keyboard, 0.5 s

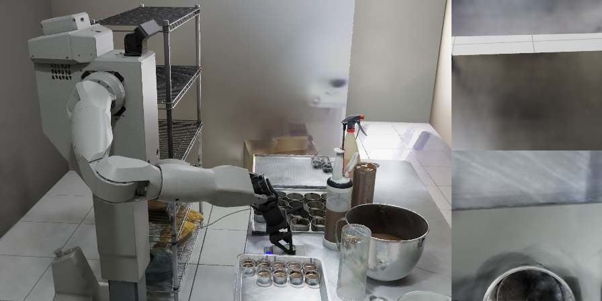R 192 824 1411, 45 89 -3, -8 1 -100, 65. L 70 942 2017, 91 38 -16, -17 -1 -99, 89. Camera 873, 0 34 94, 100 0 0

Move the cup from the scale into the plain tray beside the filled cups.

R> d2 r2 w1 i1 j13
